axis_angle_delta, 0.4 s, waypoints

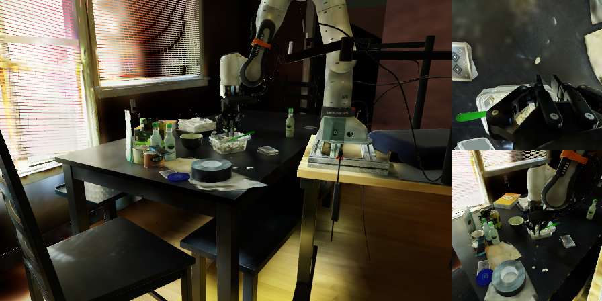R 444 89 111, 0 0 -100, 71 71 0, 22. Camera 9 1421 427, 31 -91 -27, -95 -32 0

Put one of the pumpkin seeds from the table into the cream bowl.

position: -0.8 0.3 -4.4; rotation: 0.00 0.02 -1.00 10.4; gripper: 2.5
